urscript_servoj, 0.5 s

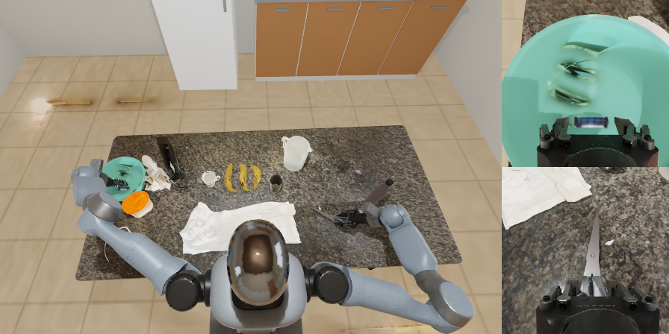R joints -130 17 79 100 32 -5 -58, 319 -417 35, 26 50 -82, 89 -46 0, 40. L joints 130 38 -33 -42 -116 28 41, 553 681 53, 34 -1 -94, -3 -100 0, 68. Camera -91 16 1280, 51 -2 -86, -4 -100 -1
servoj([-2.2639, 0.2885, 1.3817, 1.7392, 0.5616, -0.0929, -1.0149]) # right
rq_move(156) # right
servoj([2.2619, 0.6669, -0.5755, -0.7252, -2.0217, 0.4932, 0.7158]) # left
rq_move(87) # left

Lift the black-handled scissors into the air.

servoj([-2.2605, 0.0308, 1.4211, 1.8156, 0.8639, -0.1935, -0.7377]) # right
rq_move(255) # right
rq_move(83) # left
